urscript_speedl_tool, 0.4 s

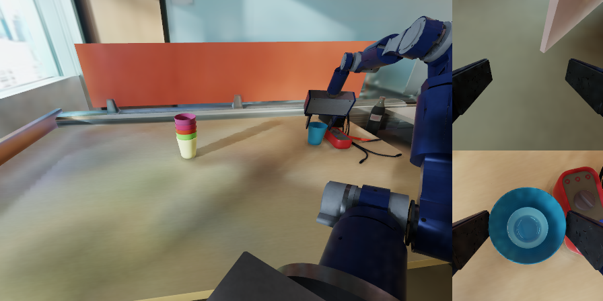R 385 336 844, 8 87 49, 98 1 -18, 82. L -637 937 -51, -59 67 44, 60 1 80, 86. Base. Head -53 28. Camera 421, 0 47 88, 100 0 0

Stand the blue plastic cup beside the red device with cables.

speedl(in_tool([-0.005, 0.000, -0.003, 0.00, -0.01, 0.00]), a=5) # right
rq_move(0) # right
speedl(in_tool([0.000, 0.000, 0.000, 0.00, 0.00, 0.00]), a=5) # left
rq_move(0) # left
set_base([0.000, 0.000, 0.000])
set_head([0.00, 0.00])
